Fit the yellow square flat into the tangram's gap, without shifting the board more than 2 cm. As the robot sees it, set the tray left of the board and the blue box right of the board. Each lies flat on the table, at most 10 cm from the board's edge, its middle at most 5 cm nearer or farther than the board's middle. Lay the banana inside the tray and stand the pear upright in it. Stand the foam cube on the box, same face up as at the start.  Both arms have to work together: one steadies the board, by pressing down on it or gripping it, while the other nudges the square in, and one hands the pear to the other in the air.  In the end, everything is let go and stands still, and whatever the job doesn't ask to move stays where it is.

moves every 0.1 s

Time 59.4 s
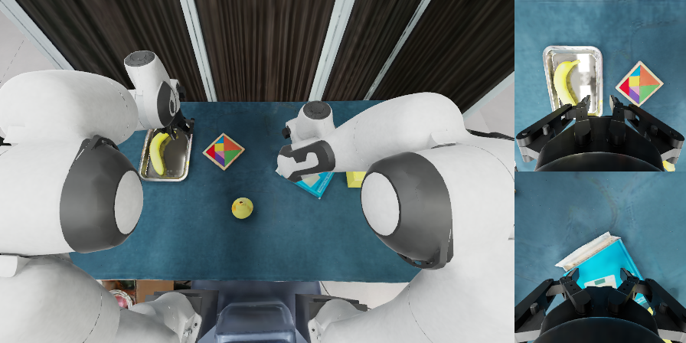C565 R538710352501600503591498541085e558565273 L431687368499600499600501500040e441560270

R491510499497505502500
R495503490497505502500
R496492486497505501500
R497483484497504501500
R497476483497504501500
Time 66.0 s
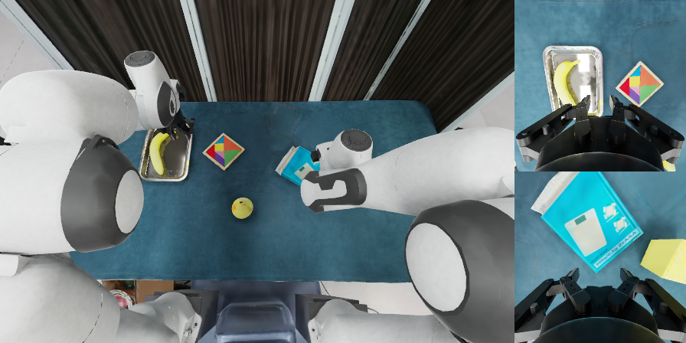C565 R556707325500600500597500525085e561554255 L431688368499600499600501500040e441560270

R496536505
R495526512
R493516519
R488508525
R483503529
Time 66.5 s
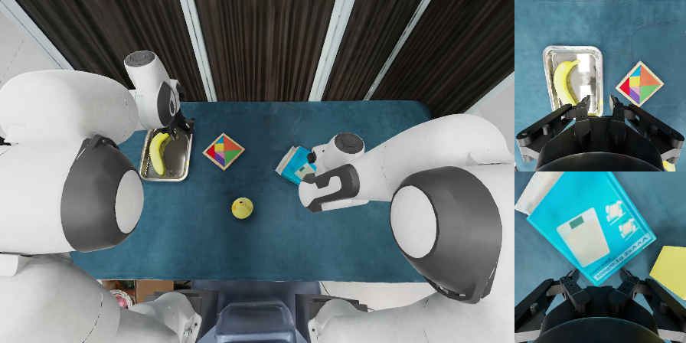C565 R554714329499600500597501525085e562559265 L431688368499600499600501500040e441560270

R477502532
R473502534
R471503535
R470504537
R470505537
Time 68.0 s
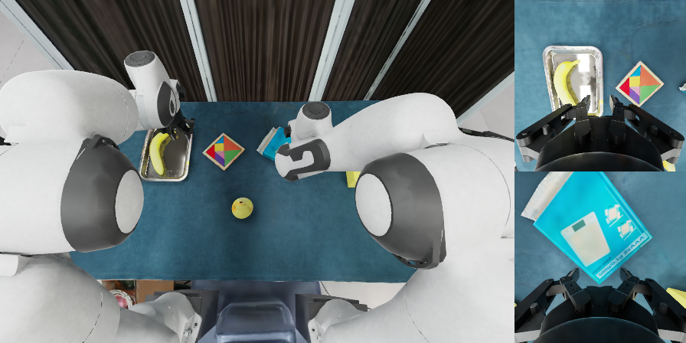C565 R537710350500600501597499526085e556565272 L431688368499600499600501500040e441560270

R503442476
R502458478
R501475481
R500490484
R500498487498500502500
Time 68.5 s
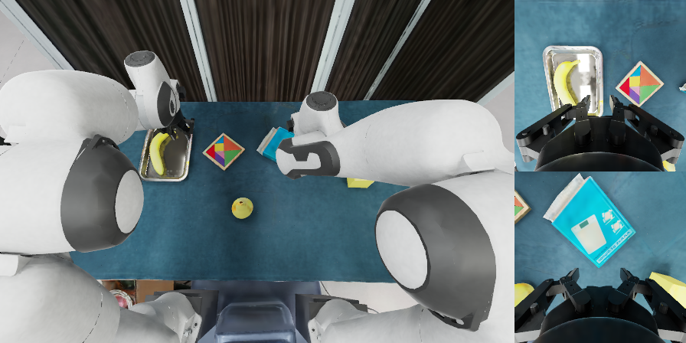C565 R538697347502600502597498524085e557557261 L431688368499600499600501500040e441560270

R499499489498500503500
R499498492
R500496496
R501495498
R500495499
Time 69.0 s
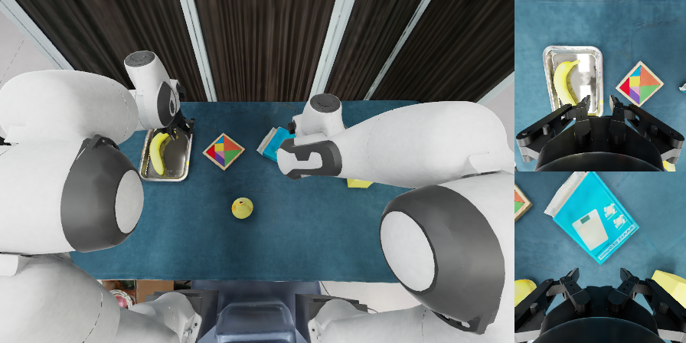C565 R538698345499600500597501524085e558557261 L431688368499600499600501500040e441560270

R500497499
hold
hold
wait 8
R508499501500501500500
R516498500500502500500
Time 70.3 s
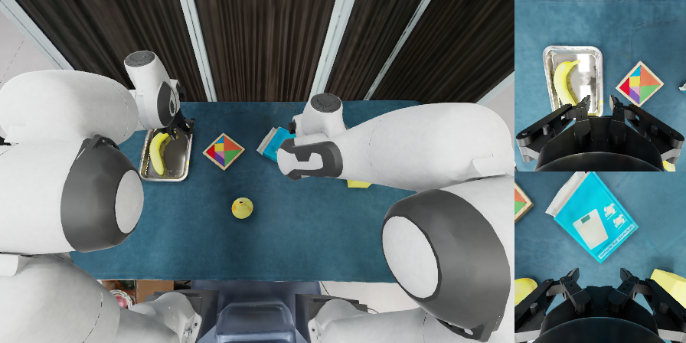C565 R539697344499600500597501524085e558556260 L431688368499600499600501500040e441560270

R531494499500504499500
R543491497500506499500
R542490496500506499500
R544487494500506500500
R544486493501506500500
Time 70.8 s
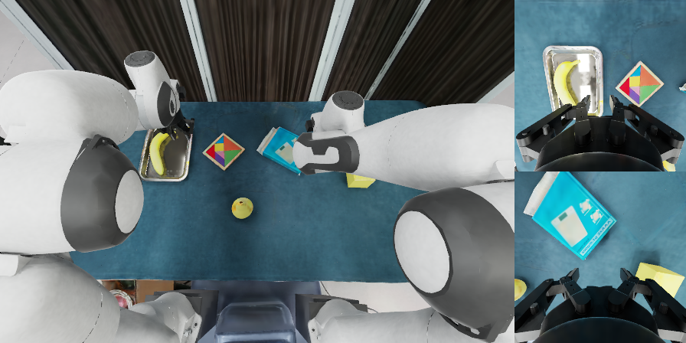C565 R551696344499600500598501518085e560556258 L431688368499600499600501500040e441560270

R543485493501506500500
R546485493501506499500
R547485492500506499500
R545486493500506499500
R546486493500506500500
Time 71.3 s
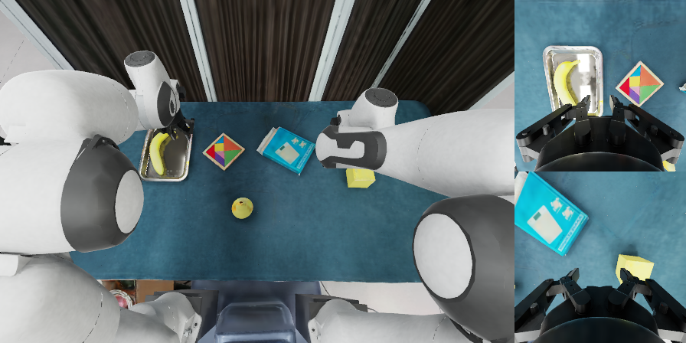C565 R568692343499600500599501511085e564554254 L431688368499600499600501500040e441560270

R546487493501506500500
R545487494501506500500
R541490494500506499500
R535493495500505499500
R529495497500504500500
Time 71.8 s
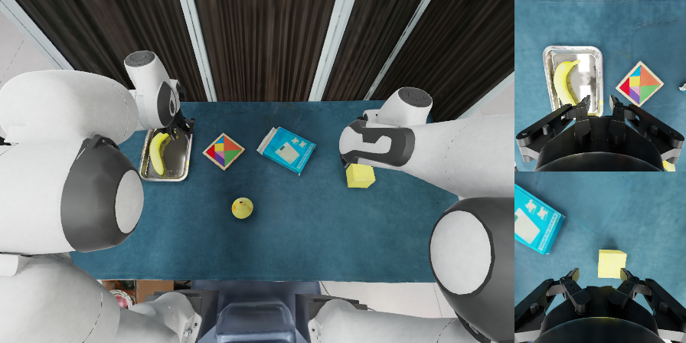C565 R585689341499600500600501502085e567553251 L431688368499600499600501500040e441560270

R524496499500504500500
R520497500500503500500
R515497501
R510500502
R507503503
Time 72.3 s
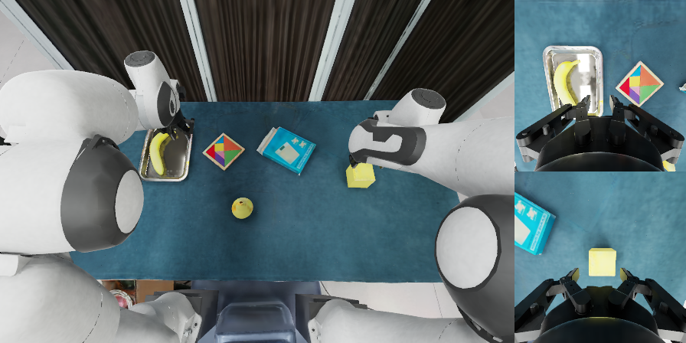C565 R590689340499600500600501500085e568553251 L431688368499600499600501500040e441560270

R506506503
R507509503
R508512503
R508512503
R507510504
R506508506
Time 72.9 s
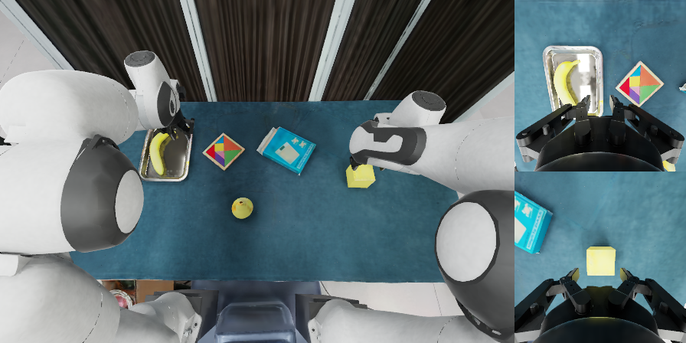C565 R591691338499600499600501499085e569553252 L431688368499600499600501500040e441560270

R505506507
R505505508
R505504507
R504503506
R503502504
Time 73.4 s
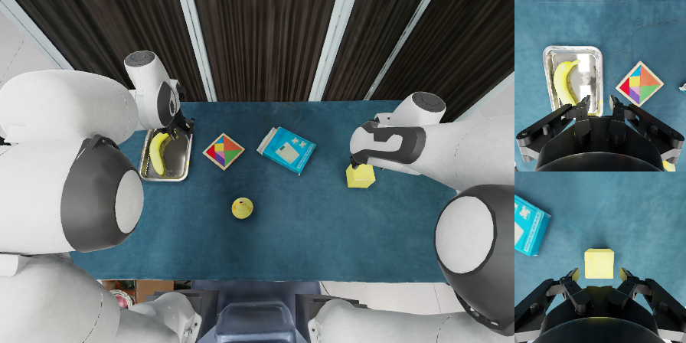C565 R592692340499600500600501499085e569554254 L431688368499600499600501500040e441560270

R501501502
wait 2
R499498499
R499498499
R499498499
R499498499
R499498499
R499498499
R499498499
R498507499500501500500
R497515498
R497524498
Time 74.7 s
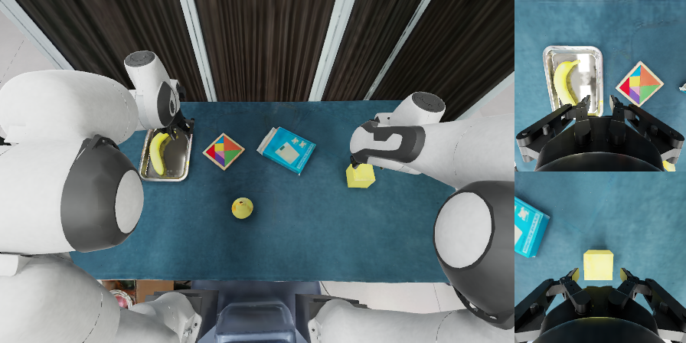C565 R593693341499600500600501499085e570555255 L431688368499600499600501500040e441560270

R497531498
R497533498
R497531499
R498526500
R498521500
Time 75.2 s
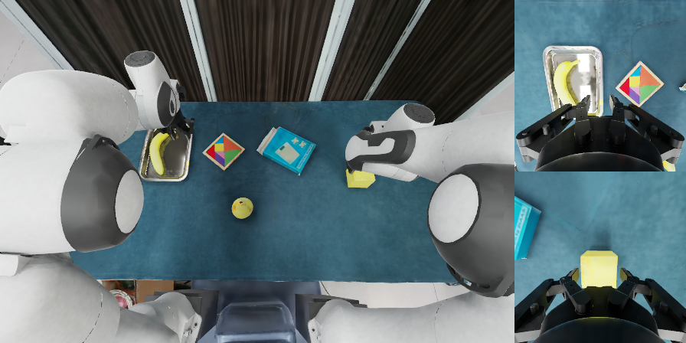C565 R592702340499600500600501499085e571558260 L431688368499600499600501500040e441560270

R499517501
R499512502
R499512502
R499512502
R499513502
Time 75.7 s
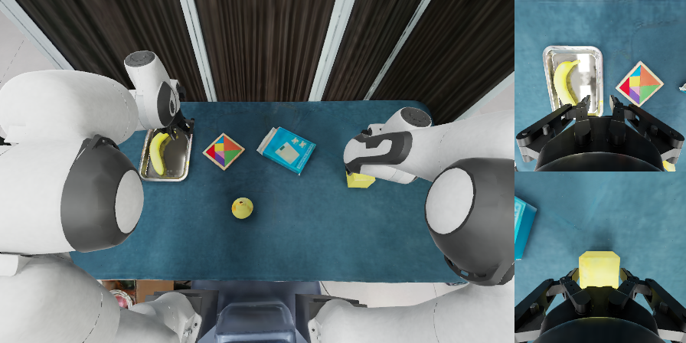C565 R592704340499600500600501499085e572559262 L431688368499600499600501500040e441560270

R499512502
R500510502
R500508502
R500506503
R500505503
R500505503
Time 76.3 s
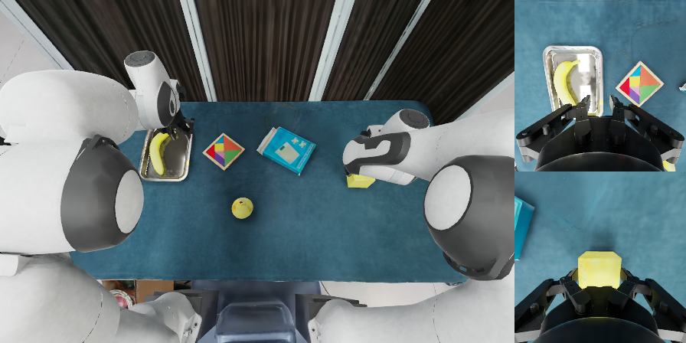C565 R592706340499600500600501499085e572560264 L431688368499600499600501500040e441560270

R500505502500502499460
R500504502500502499460
R499503501500501499460
R499501501500501499460
R500501500500500499460
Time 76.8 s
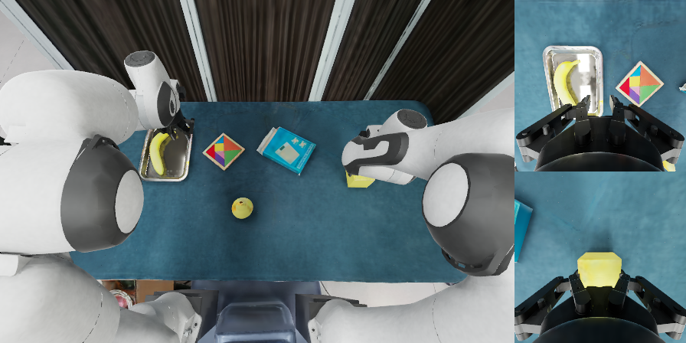C565 R592707340499600501600501498062e573560264 L431688368499600499600501500040e441560270

R500501499500500500460
R501501499500500500460
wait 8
R498490499
R498480500
R483467506500503500490
R468454512499507500490
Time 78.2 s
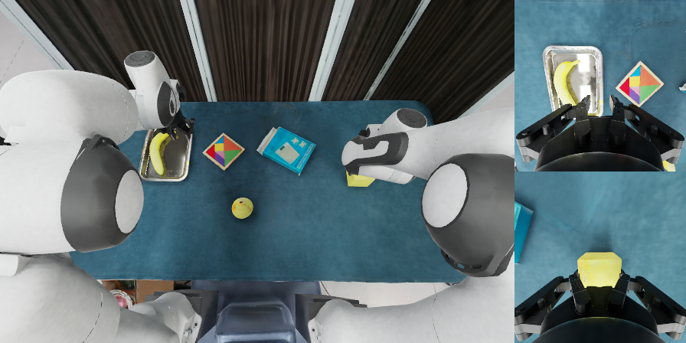C565 R591706342500600501600500496062e572560264 L431688368499600499600501500040e441560270

R455456516499509500490
R449462518499510500490
R448472517500510501490
R463481510499508501490
R466485510499508501490
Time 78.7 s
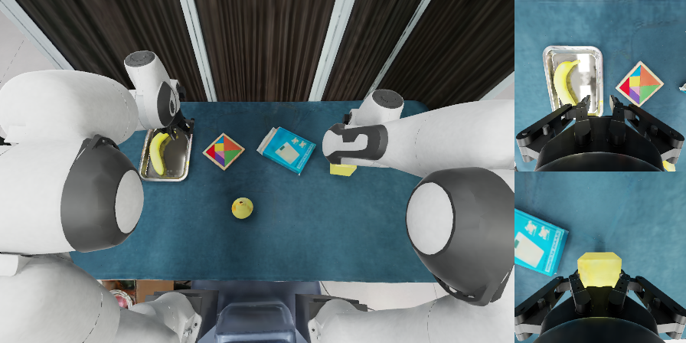C565 R575697349500600502599500486062e566557261 L431688368499600499600501500040e441560270

R467486512498509500490
R461486516498510500490
R466488514498508500490
R464490516498508500490
R464491517498509500490
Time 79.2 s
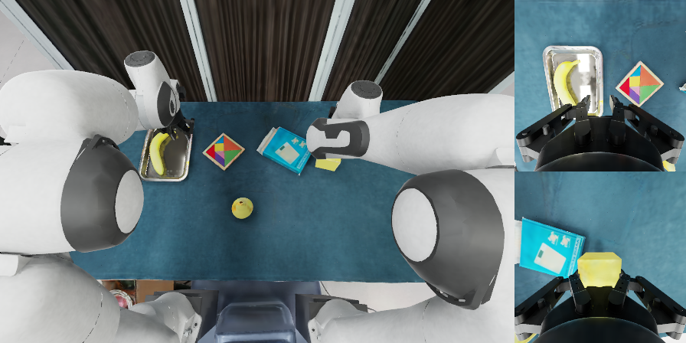C565 R561695354499600502597501475062e562558263 L431688368499600499600501500040e441560270

R461491519498510500490
R468491516499507500490
R466491516499507499490
R464491517498508499490
R460490519498510499490
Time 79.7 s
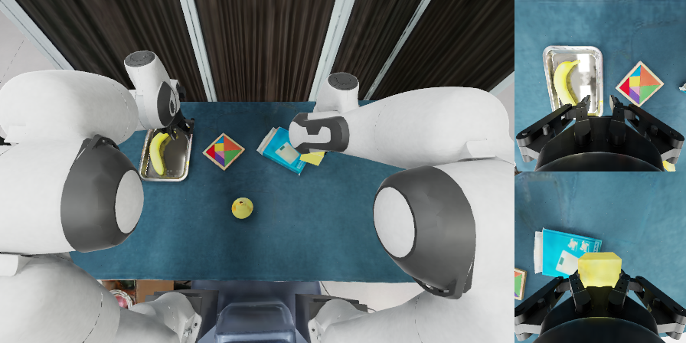C565 R549694359499600502594501466062e558560266 L431688368499600499600501500040e441560270

R467490516498508500490
R468493516498507500490
R472495514498507499490
R474496514498507499490
R476496513499506499490
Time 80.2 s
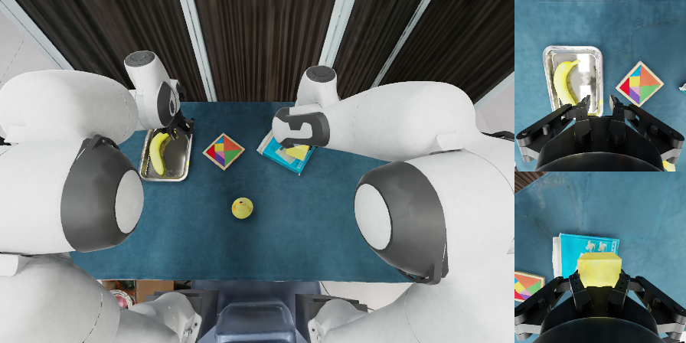C565 R536695365499600501590501456062e554563270 L431688368499600499600501500040e441560270

R479495511499505499490
R487494508499504499490
R492496505498502499490
R496498504
R497499503
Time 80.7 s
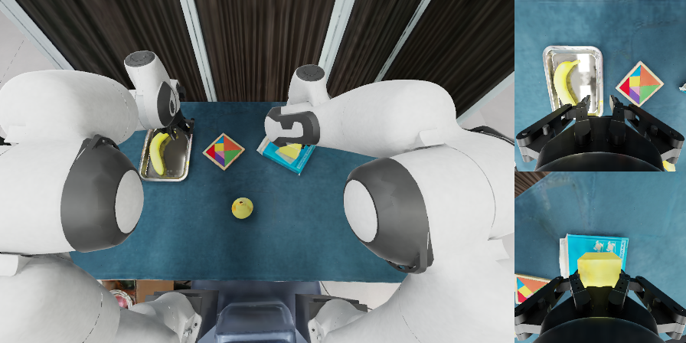C565 R531697367499600501588501453062e553565273 L431688368499600499600501500040e441560270

R497500503499501499490
R496500503
R495500503
R496498504
R496495504
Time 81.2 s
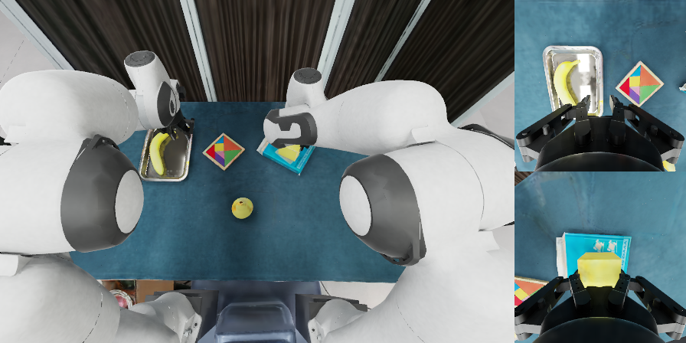C565 R530700367500600500588500453062e552567275 L431688368499600499600501500040e441560270

R497493505
R498491505
R498491505
R498491504
R498492503
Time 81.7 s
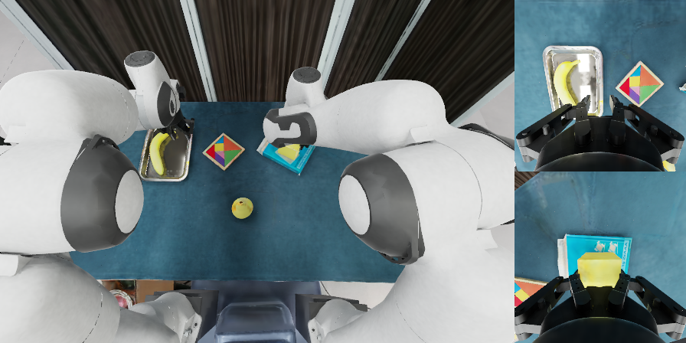C565 R530699368500600501588500453062e552567275 L431688368499600499600501500040e441560270

R498493501
R499495499
R500496497
R501497496
R502497496
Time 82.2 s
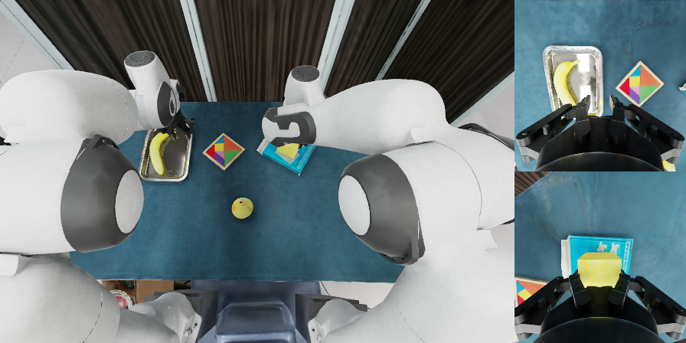C565 R529699369500600501588500453062e552567275 L431688368499600499600501500040e441560270

R502497496
R502497497
R502498498
R502499498
R502501498
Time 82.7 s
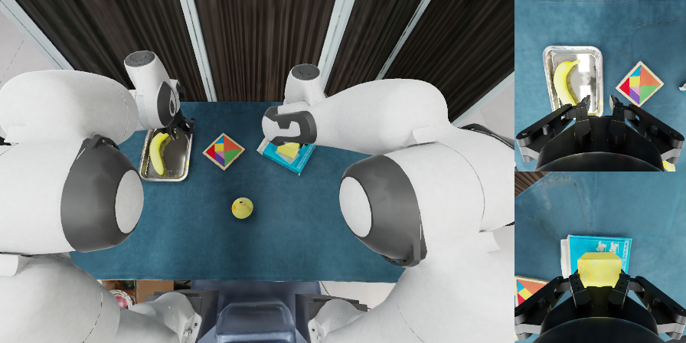C565 R530698368500600501588500453062e552567275 L431688368499600499600501500040e441560270

R501501498
R501501498
hold
hold
hold
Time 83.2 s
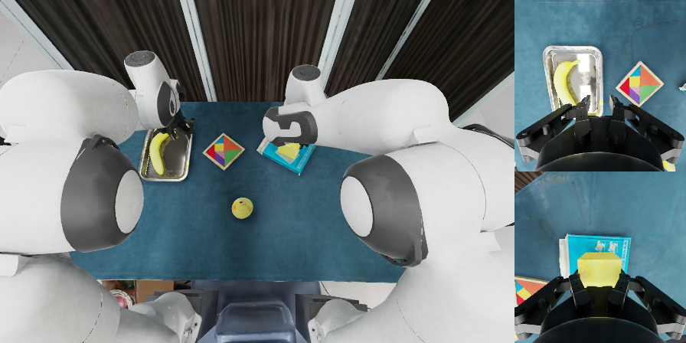C565 R530698368500600500588500452062e552567275 L431688368499600499600501500040e441560270

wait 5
R500504501
R500507501
R500510501
R499512502
R499511503
R499510504
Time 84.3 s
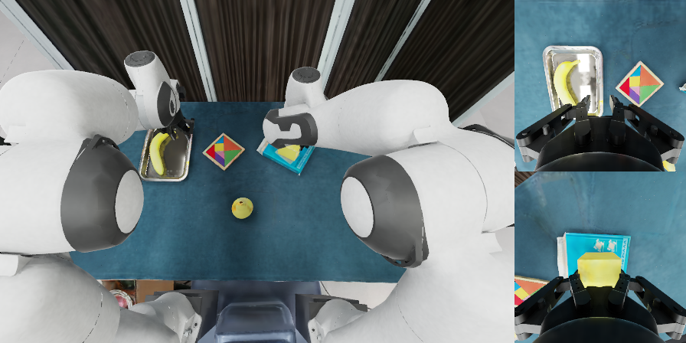C565 R530699366500600500588499453062e552567275 L431688368499600499600501500040e441560270

R499508506501501501523
R499508506501501501523
R499507506500501501523
R499505504500501500517
R498493504
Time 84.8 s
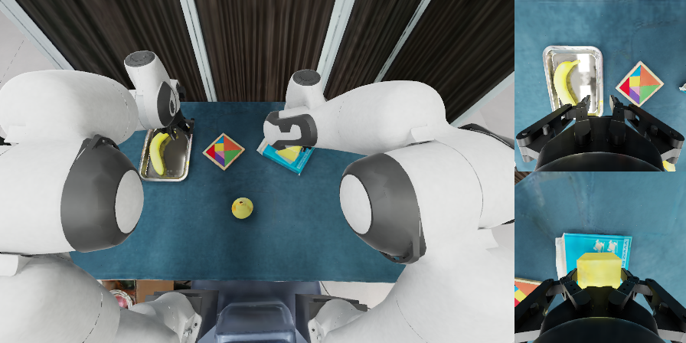C565 R530701367500600500588500452085e552567275 L431688368499600499600501500040e441560270

R498481504
R498460503
R499443500
R498443493496505504500
R497450487493509509500
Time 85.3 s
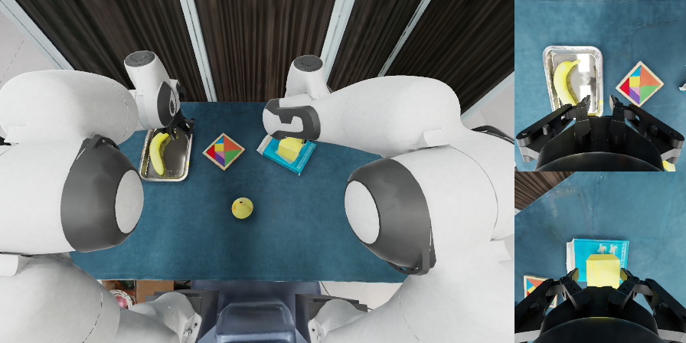C565 R530692370500600502588501452085e553565273 L431688368499600499600501500040e441560270

R493466474490514513500
R489480464488516516500
R484490454488515516500
R480493446489514516500
R483493450491510512500
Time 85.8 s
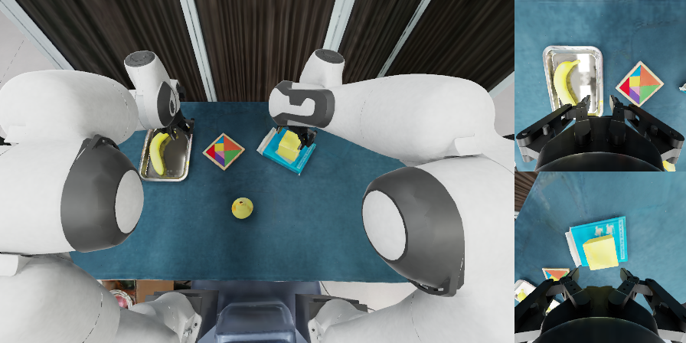C565 R525685361481598492574509433085e556561267 L431688368499600499600501500040e441560270

R483491450492511513500
R483489450491513515500
R483490449490515517500
R484492447490515517500
R484494447490515518500
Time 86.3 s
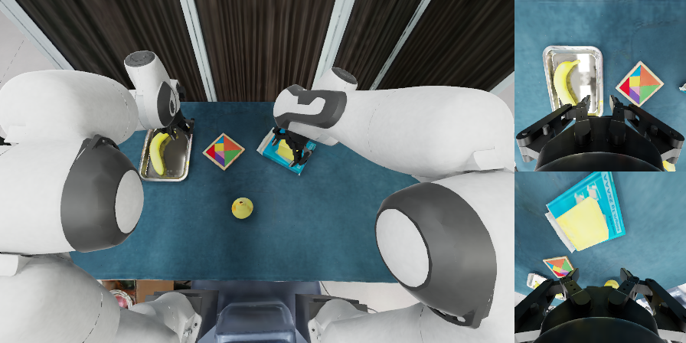C565 R519686347462591487557512418085e557557262 L431688368499600499600501500040e441560270

R483495446490516518500
R482496446490516518500
R482497447491516518500
R482497448491516518500
R482498449491516518500
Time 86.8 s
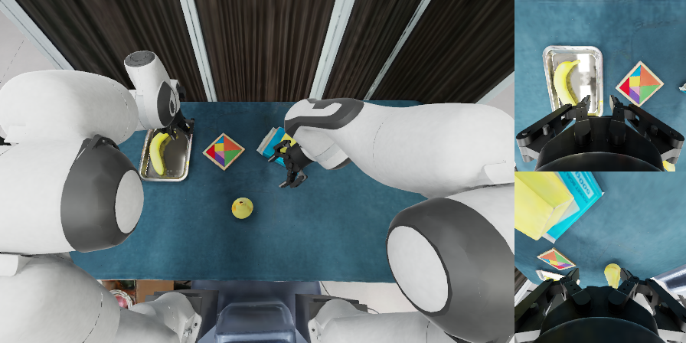C565 R512689331441580487533509406085e558555257 L431688368499600499600501500040e441560270

R482498450491516518500
R481499451492516519500
R480501455493516519500
R480502459493516519500
R485499471496512514500
